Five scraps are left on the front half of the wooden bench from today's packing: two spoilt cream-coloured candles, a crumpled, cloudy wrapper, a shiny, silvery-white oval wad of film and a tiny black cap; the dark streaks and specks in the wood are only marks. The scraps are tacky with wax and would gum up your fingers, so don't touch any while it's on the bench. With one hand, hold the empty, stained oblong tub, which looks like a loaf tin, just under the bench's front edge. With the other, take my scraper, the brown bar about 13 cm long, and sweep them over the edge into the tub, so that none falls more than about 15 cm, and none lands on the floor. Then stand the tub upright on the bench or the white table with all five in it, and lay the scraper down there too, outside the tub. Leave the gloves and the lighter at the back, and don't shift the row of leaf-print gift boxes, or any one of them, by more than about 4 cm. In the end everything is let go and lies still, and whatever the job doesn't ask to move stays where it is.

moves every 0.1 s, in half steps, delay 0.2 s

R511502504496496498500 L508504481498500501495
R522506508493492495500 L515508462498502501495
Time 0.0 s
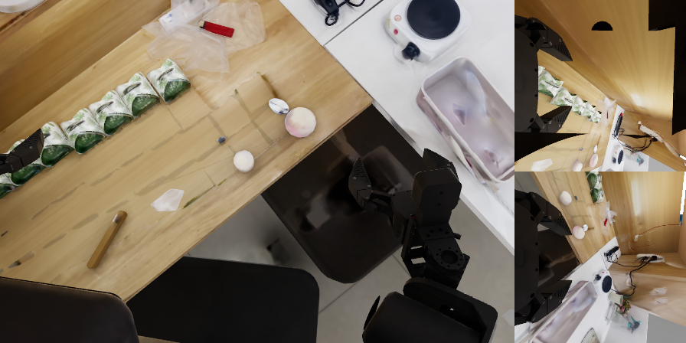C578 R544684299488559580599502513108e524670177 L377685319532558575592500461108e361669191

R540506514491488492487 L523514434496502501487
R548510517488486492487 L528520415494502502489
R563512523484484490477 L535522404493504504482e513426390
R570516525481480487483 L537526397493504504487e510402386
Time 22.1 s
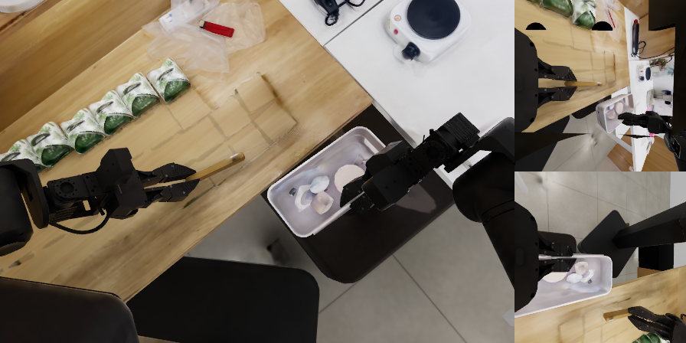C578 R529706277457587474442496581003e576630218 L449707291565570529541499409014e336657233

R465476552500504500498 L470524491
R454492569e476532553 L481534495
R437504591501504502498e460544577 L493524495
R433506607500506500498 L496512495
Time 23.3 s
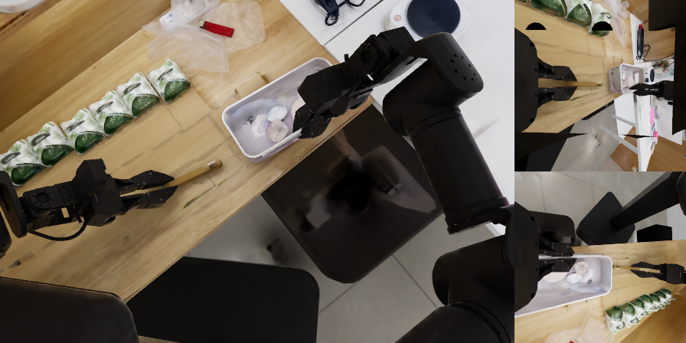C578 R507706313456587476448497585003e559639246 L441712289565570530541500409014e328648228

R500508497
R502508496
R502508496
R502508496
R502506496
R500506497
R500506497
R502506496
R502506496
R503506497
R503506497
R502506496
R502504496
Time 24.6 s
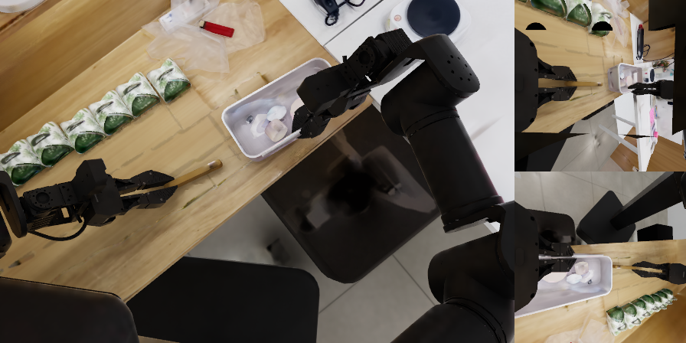C578 R506706314456587477448497585003e558640247 L441712289565570530541500409014e328648228

R502504496
R502504496499500498520 L500500500500500500527
R503504497499500498520 L500500500500500500527
R502500499500498500516 L501498502500500500523
R500496503501500502507 L504492505502500499509
R498496504 L504492505
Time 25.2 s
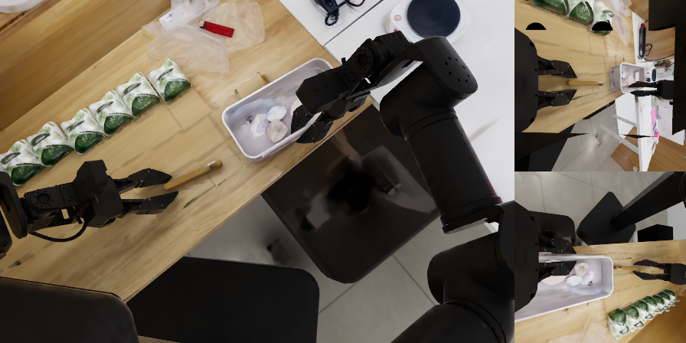C578 R507708313457587476448498585020e558640247 L441713288564571529541500409037e328648228

R500496503 L504492505
L503494503
L501496502
R501482502 L501486502
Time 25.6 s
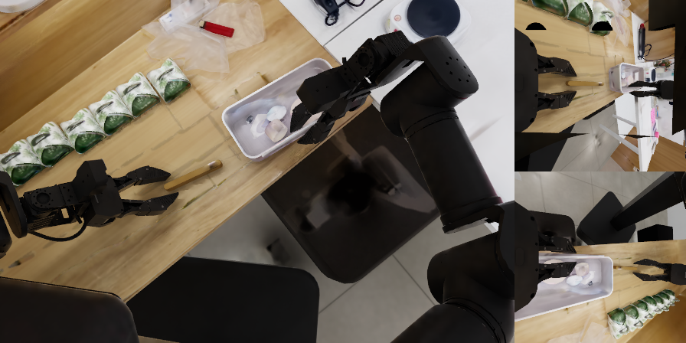C578 R507708313456587476448498586022e559640247 L441712289564571529541500409039e328648228

R503466503 L501472502
R508446506500500500506 L497454503501500502508
R511438504500500500506e523460502 L494444502501500502508
R520438499503500500540e530454496 L487440506503500500540
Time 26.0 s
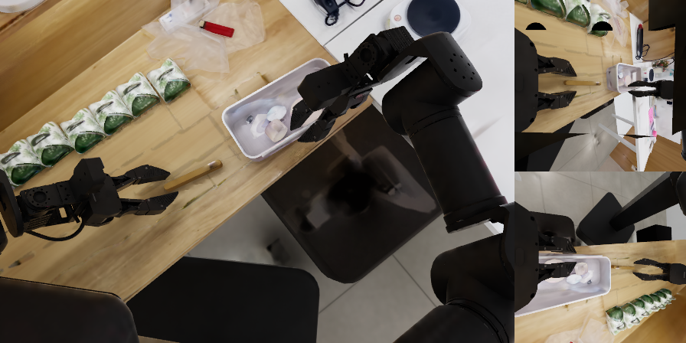C578 R507702313456586475448498586023e560637246 L441707288564571528541499409041e327646229

R534444490502498499540 L479442507503500500540
R531458487500500497540 L478458502501500502540
R525468490502500499540 L481470502501500502535
R512482493500500500540 L490486500501500502524
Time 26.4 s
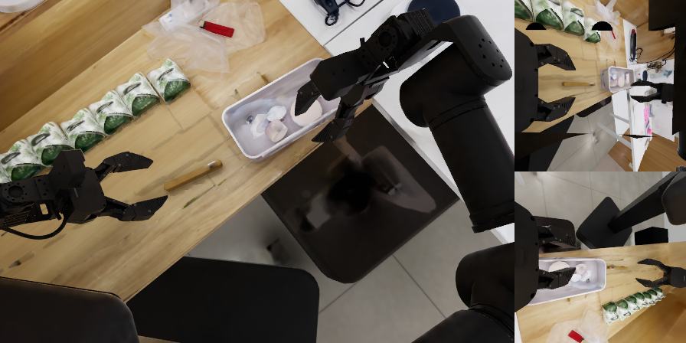C578 R512691312456587476448497586065e565631245 L439695289565570529541500409083e324641230

R506494498500500500532e507482499 L496496501501500502514
R500498500500500500518e505486503 L499502498500500500505
R504500499499500498507
hold
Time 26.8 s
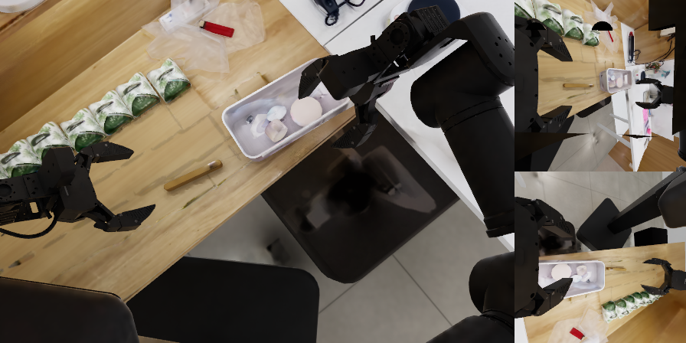C578 R513688311456586476448497585107e567629244 L437693289565570529541500409108e323638230

hold
hold
hold
hold
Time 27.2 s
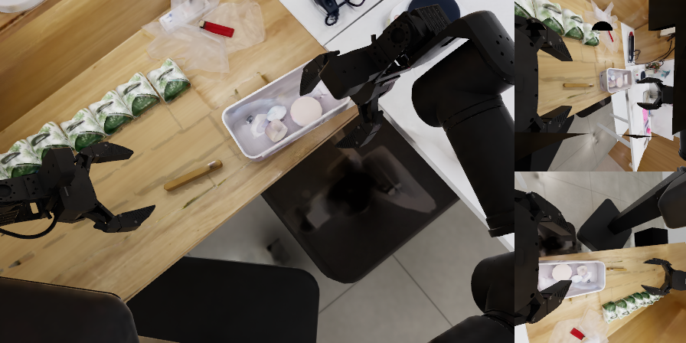C578 R513688311456586476448497585108e567628244 L437694289565570529541500409108e323638230

hold
hold
hold
hold
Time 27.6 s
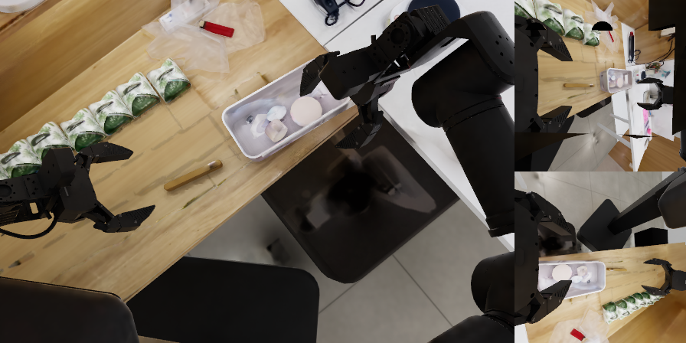C578 R513688311456586476448498585108e567628244 L437694289564571529541500409108e323638230

hold
hold
hold
hold
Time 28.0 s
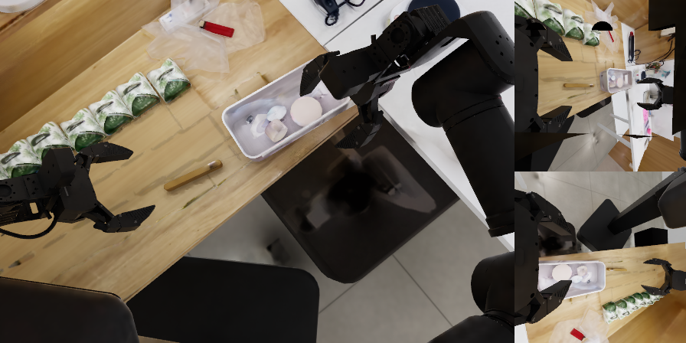C578 R513688311456586476448498585108e567628244 L437694289565571529541500409108e323638230

hold
hold
hold
hold
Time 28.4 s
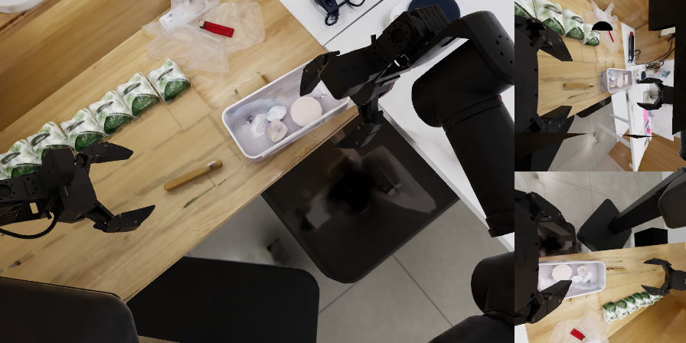C578 R513688311456586476448498585108e567628244 L437694289565571529541500409108e323638230

done
